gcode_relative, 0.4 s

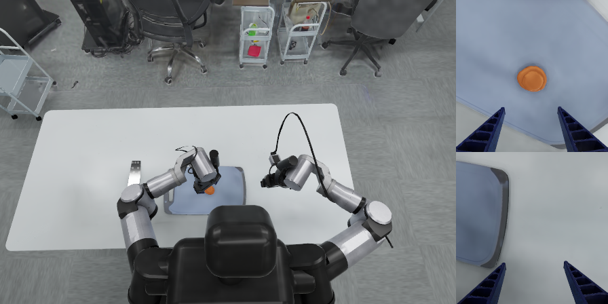R 359 -183 125, 21 27 -94, 21 -95 -23, 70. L 360 90 79, 0 0 -100, 59 -80 0, 64. Camera 13 -3 1275, 40 0 -92, -2 -100 -1

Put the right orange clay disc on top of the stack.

T2 G91 G1 X-9.9 Y-6.3 Z36.6 A0.1 B0.0 C0.1 S64.7
